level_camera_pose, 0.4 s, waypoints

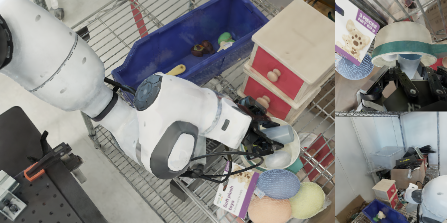R 234 829 358, 78 62 3, -4 0 100, 43. Camera 885, 0 89 45, 100 0 0
R558707339578562503496500600043

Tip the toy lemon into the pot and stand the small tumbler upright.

R558696340563578502498500600029
